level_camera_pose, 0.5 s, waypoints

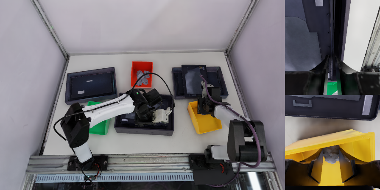R 310 931 458, -1 84 55, 100 0 2, 34. L -33 851 351, 19 98 -2, -9 -1 -100, 14. Camera 953, -3 85 52, 100 3 0
R578733364499584555600500502034 L492713338519598498491499400014

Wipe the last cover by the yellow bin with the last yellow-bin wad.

R578729364498584555600500502012 L484697340520598503510501401023
